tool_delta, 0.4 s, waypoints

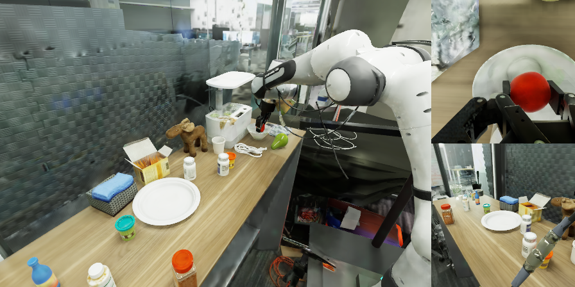R 227 472 990, -12 98 18, -56 8 -82, 40. Camera 530, 0 49 87, 100 0 0

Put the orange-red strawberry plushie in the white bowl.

R499499502501500500460
